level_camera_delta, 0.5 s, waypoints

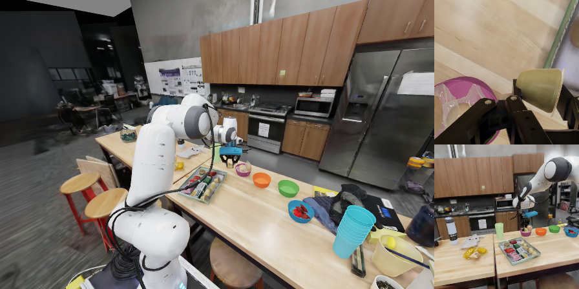R 59 593 855, -1 100 -3, -99 -1 16, 37. Camera 701, -2 44 90, 100 5 0

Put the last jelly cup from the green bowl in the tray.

R433537521502529499463
